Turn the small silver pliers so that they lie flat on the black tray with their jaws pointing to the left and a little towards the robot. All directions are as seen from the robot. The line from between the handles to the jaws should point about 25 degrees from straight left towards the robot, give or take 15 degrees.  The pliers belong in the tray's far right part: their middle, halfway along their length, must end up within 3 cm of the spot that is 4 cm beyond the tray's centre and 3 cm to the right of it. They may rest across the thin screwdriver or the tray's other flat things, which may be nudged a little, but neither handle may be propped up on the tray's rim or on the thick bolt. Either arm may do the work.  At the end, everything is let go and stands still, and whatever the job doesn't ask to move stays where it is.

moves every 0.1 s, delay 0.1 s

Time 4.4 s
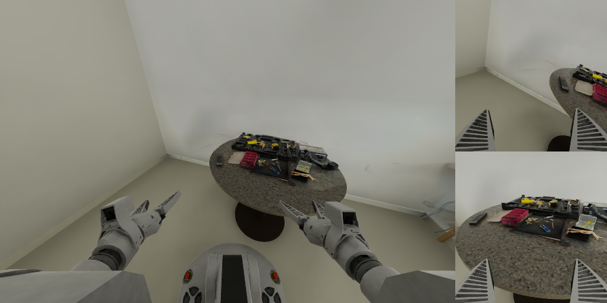C530 R567608335498539592600502501119e549563173 L437603337497536593596474513119e455564173 E500530

B523499519
B523499519
B522500520
B522500520
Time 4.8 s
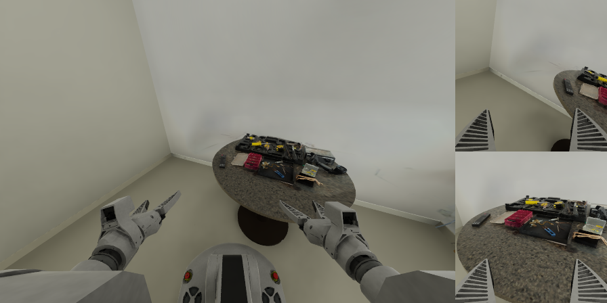C530 R567608335498539592600502501119e549563173 L437603337497536593596474513119e455564173 E500530

B522500520
B522499520
B522499520
B522499520
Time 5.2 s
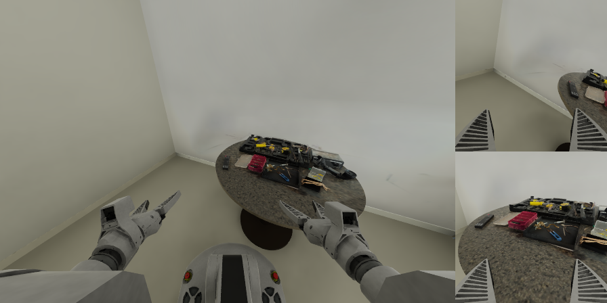C530 R567608335498539592600502501119e549563173 L437603337497536593596474513119e455564173 E500530

B522499519
B522499519
B522499519
B523499520
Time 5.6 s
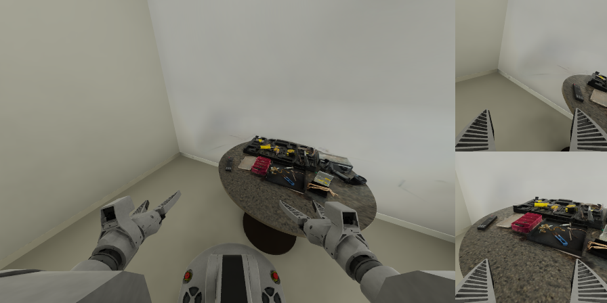C530 R567608335498539592600502501119e549563173 L437603337497536593596474513119e455564173 E500530

B523499520
B523499520
B523499520
B522499520
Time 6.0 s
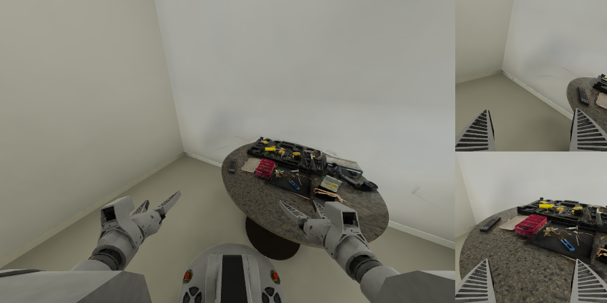C530 R567608335498539592600502501119e549563173 L437603337497536593596474513119e455564173 E500530

B522499519
B522499520
B522499520
B522499520
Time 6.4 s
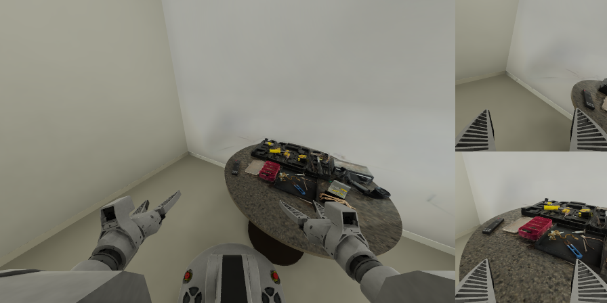C530 R567608335498539592600502501119e549563173 L437603337497536593596474513119e455564173 E500530

B522499520
B522499519
B522499519
B522499519
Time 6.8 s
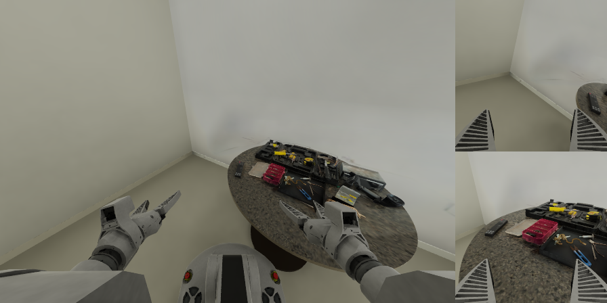C530 R567608335498539592600502501119e549563173 L437603337497536593596474513119e455564173 E500530

B523499520
B523499520
B523499520
B523499520
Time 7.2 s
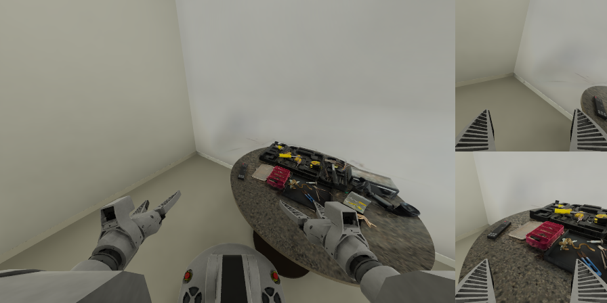C530 R567608335498539592600502501119e549563173 L437603337497536593596474513119e455564173 E500530

B522499520
B522499519
B522499520
B517499514
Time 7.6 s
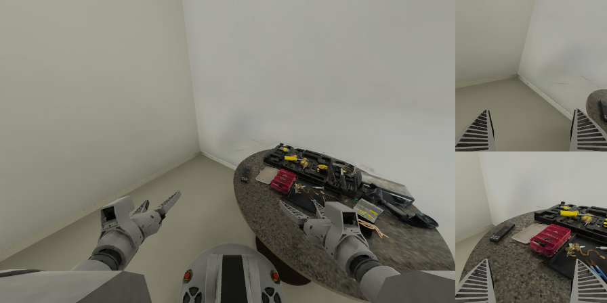C530 R567608335498539592600502501119e549563173 L437603337497536593596474513119e454564173 E500530

B513499508
B508499504
hold
hold
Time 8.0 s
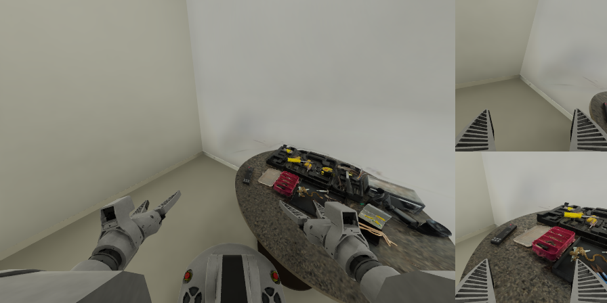C530 R567608335498539592600502501119e549564174 L437603337497536593596474513119e455564173 E500530

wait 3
R513505506498500500500
R525509513496499499500
R530509517496499499500
R529507519495499500500
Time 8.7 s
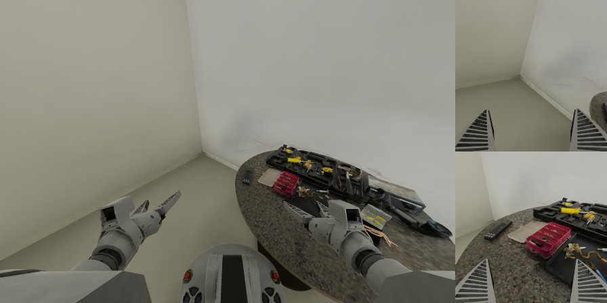C530 R575611338497543590600501502119e554574181 L437603337497536593596474513119e455564173 E500530

R530509519493498499500
R529508520492498499500e539547552
R528507520491498499500
R529507520490497498500
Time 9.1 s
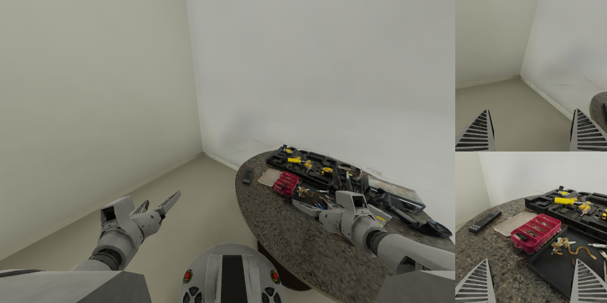C530 R587617343496554584600501504119e567591200 L437603337497536593596474513119e455564173 E500530

R529507520490497498500
R531506521489497498500
R532507520488497498500
R536507517488498495500e588464533
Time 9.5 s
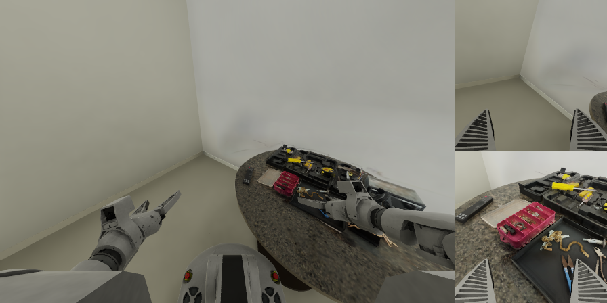C530 R596621350493566575600502508119e590594220 L437603337497536593596474513119e455564173 E500530

R540509517486498495500e584453538
R544508519484497495500e575447545
R538502517489498495500
R530504515488497496500
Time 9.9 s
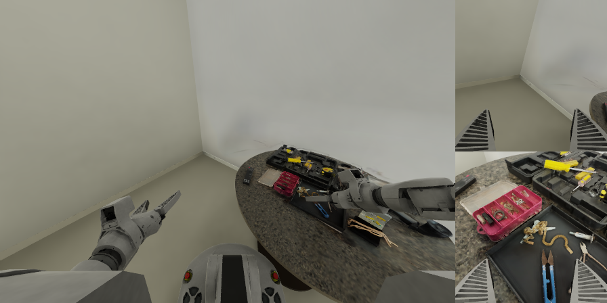C530 R609624355493578562599500511119e615580233 L437603337497536593596474513119e455564173 E500530

R529510514485497497500e536448543
R527502514490498496500
R528500516490498496500
R528507515485497497500
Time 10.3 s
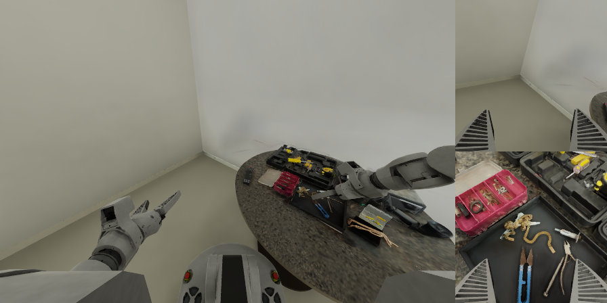C530 R618631358493589544599500516119e627562248 L437603337497536593596474513119e455564173 E500530

R528494517491498496500e515440533
R534483523495499495500e506465538
R526495517491498497500
R524491523491498498500e491501554
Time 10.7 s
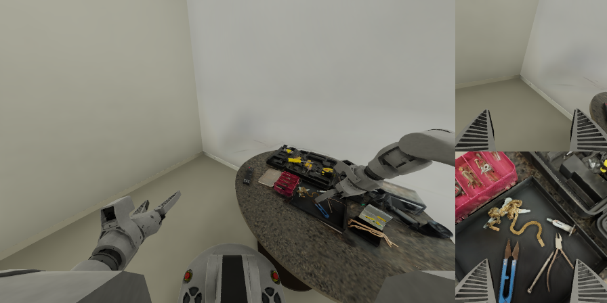C530 R628636359496595530598499519119e630549261 L437603337497536593596474513119e455564173 E500530

R515484527494499499500e492497547
R513482528495498499500e492489546
R514480528495498499500e492485542
R512480526497499499500e492485536
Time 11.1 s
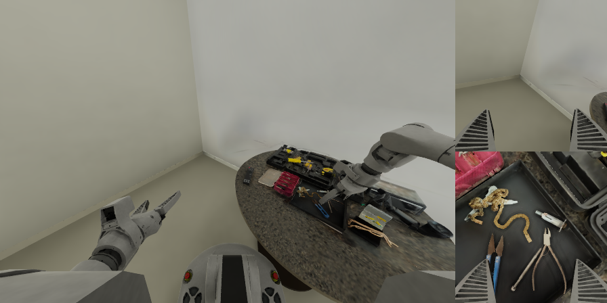C530 R633638361496598518598500521119e628549272 L437603337497536593596474513119e455564173 E500530

R508479525499499500500e492488528
R504484520500500500500
R503494511499500500500
R503498506498499500500
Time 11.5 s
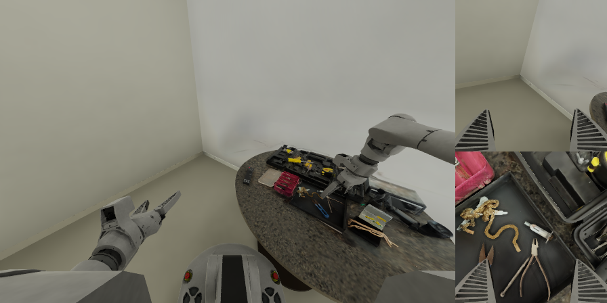C530 R636634367497599516598500521119e626546281 L437603337497536593596474513119e455564173 E500530

R503499505497499500500
R503499507
R500497507
R500498503
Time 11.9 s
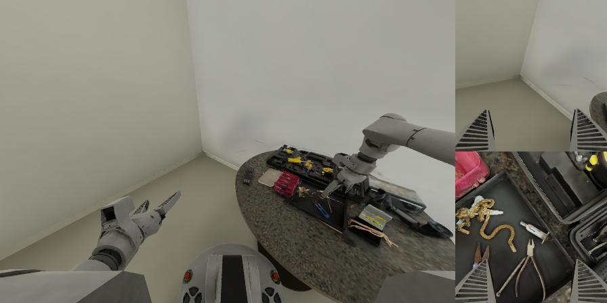C530 R637634368497599512598500522119e624545285 L437603337497536593596474513119e455564173 E500530

hold
hold
R497505503496502499460
R495509505493504498460
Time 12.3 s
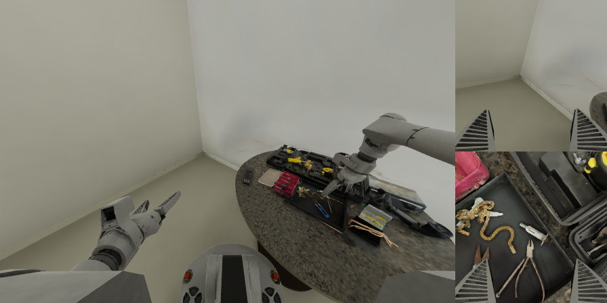C530 R638636367498600510598500521100e622545288 L437603337497536593596474513119e455564173 E500530

R493505512493503498460
R496500517495501498460
R495504514497499499460
R495506510498499500481
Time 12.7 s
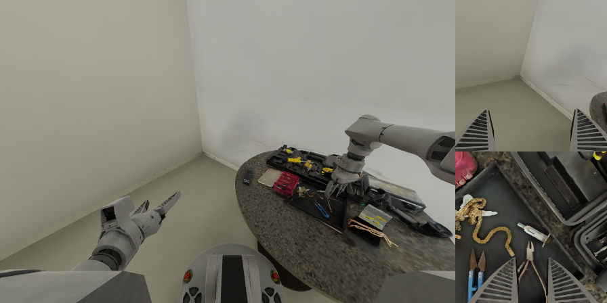C530 R636639370500600501598500518026e615544298 L437603337497536593596474513119e455564173 E500530

R498508504
R499508503
R500509501
R499508501
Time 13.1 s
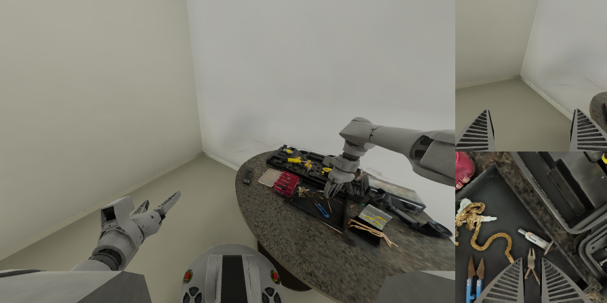C530 R636642371501600499598500519024e612545301 L437603337497536593596474513119e455564173 E500530

R498506501e500497501
R498505501e501495501
R500500500500500500500 B500500500
hold
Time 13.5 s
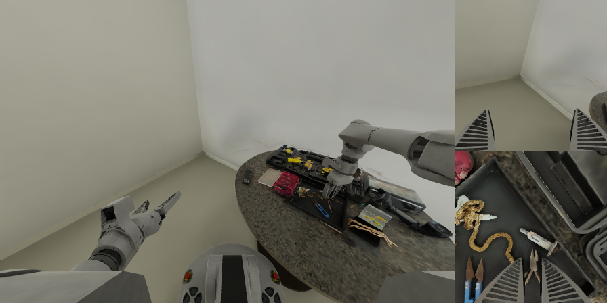C530 R636643370500600499598500519024e612545301 L437603337497536593596474513119e455564173 E500530

R499498500
hold
hold
hold
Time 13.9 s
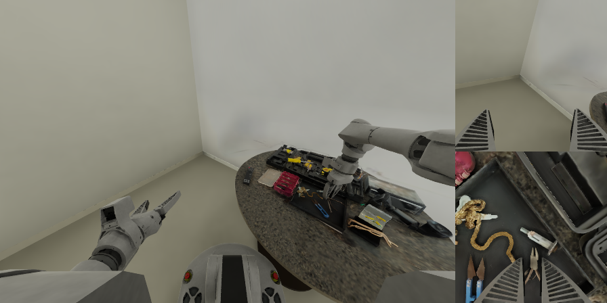C530 R635643370500600498598500519024e612545301 L437603337497536593596474513119e455564173 E500530

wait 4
R501500502
R501501503502501500500
R501502504
R501505499
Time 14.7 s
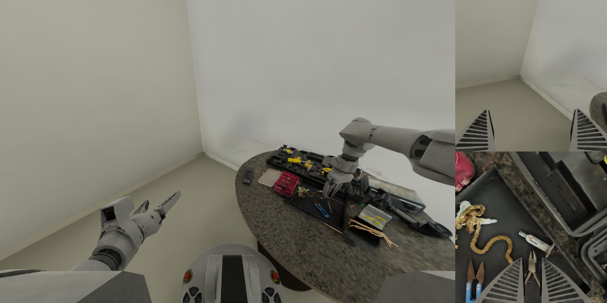C530 R636642372500600501598500518024e612545301 L437603337497536593596474513119e455564173 E500530

R500505499
R499504499
R499503500499499500492
R499503500499499500492e500496502
